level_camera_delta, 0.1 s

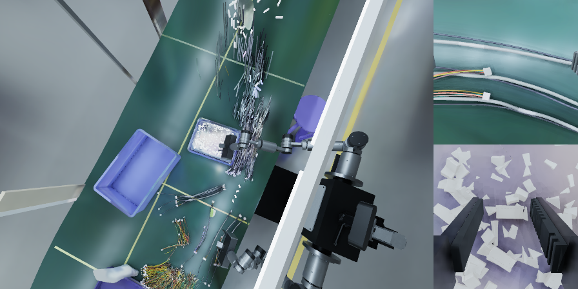R 17 1268 166, -41 91 9, 22 0 97, 32. L 20 1207 -421, -26 96 9, 37 1 93, 92. Camera 1331, 0 99 15, 100 0 0

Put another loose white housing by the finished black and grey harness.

R500500500500500500501
